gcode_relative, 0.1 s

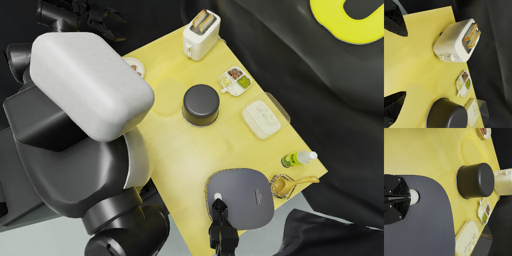R 203 -314 207, 42 61 -67, 83 -56 1, 0. L 262 546 269, 68 -41 -60, -50 -87 2, 92. Camera 153 -200 979, 15 24 -96, 85 -53 0

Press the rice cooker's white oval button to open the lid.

T1 G91 G1 X-3.5 Y1.9 Z14.6 A0.0 B-0.1 C-0.2 S0.0
